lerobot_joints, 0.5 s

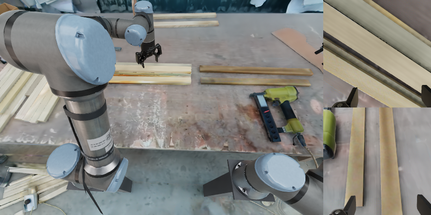R joints -125 -150 -29 -110 115 -128, 624 -819 131, 1 52 -85, 100 -2 0, 87. L joints -100 -112 -95 -63 90 -44, 579 123 116, 0 0 -100, 56 -83 0, 88. Camera -109 -1 757, 52 5 -85, 5 -100 -3
{"right_j1.pos": -125.5, "right_j2.pos": -149.9, "right_j3.pos": -28.9, "right_j4.pos": -109.8, "right_j5.pos": 115.2, "right_j6.pos": -128.4, "right_grip.pos": 100, "left_j1.pos": -99.9, "left_j2.pos": -112.3, "left_j3.pos": -94.9, "left_j4.pos": -63.0, "left_j5.pos": 90.1, "left_j6.pos": -44.4, "left_grip.pos": 100}

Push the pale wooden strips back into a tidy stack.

{"right_j1.pos": -125.5, "right_j2.pos": -149.9, "right_j3.pos": -28.9, "right_j4.pos": -109.8, "right_j5.pos": 115.2, "right_j6.pos": -128.4, "right_grip.pos": 100, "left_j1.pos": -92.6, "left_j2.pos": -103.9, "left_j3.pos": -111.8, "left_j4.pos": -54.4, "left_j5.pos": 90.2, "left_j6.pos": -11.0, "left_grip.pos": 100}
